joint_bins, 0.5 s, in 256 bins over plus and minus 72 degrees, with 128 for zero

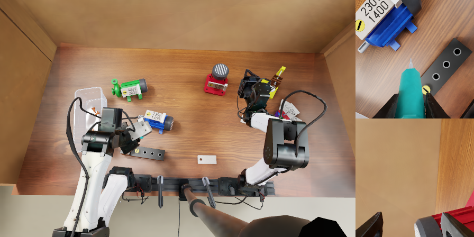R joints -4 100 40 46 -7 91, 477 -263 166, 97 4 -25, -25 5 -97, 53. L joints -3 47 48 -71 12 53, 167 204 182, 32 -24 -92, -82 -55 -14, 21. Camera -37 23 930, 36 2 -93, 4 -100 -1

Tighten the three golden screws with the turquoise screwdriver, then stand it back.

128 128 128 128 128 128 145 143 142 133 115 113 161 0
